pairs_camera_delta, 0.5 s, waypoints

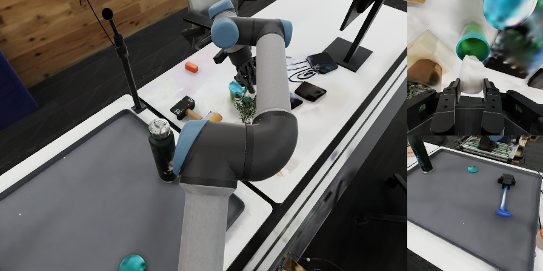R 182 -182 950, 45 73 51, 53 -68 50, 31. Camera 812, 0 -59 -81

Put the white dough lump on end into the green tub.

position x=-2 y=+7 z=+10 rotation rx=+0.0 ry=+0.2 rz=+0.0 grip=-31
